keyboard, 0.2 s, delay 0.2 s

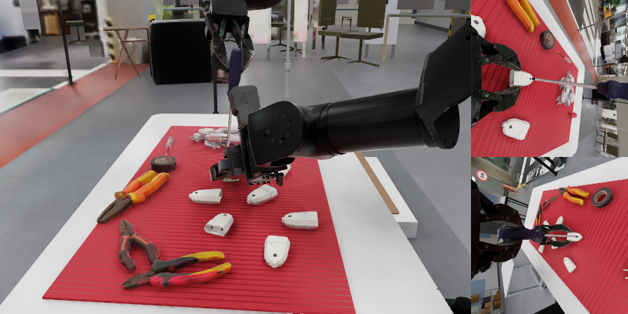R -2 151 903, 12 70 -71, 97 9 25, 25. L -12 376 867, -23 55 80, 96 0 28, 37. Camera 395, 0 36 93, 100 0 0

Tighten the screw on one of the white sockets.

R> f2 w1 e4 x25 L> x11
